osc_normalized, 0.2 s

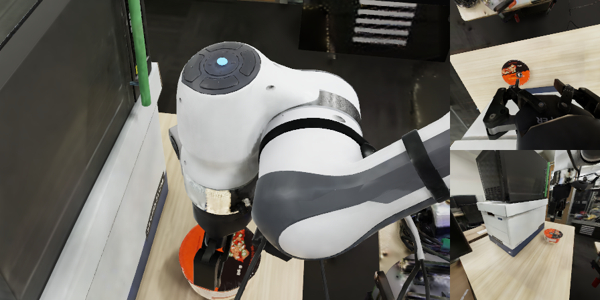R 412 -1 222, 2 -7 -100, 17 98 -7, 88. Camera 349 381 849, 11 -67 -73, -99 -15 0

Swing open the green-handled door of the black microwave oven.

[0.007, -0.106, 0.181, -0.003, -0.105, 0.002, -1.00]
